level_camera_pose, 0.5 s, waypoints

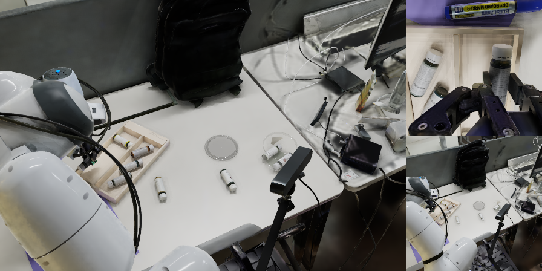R -357 933 729, 0 100 -1, -85 1 52, 23. Camera 1002, 0 75 66, 100 0 0
R411733432500600499415501552023

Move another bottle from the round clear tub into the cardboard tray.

R410742433500600500415501552012
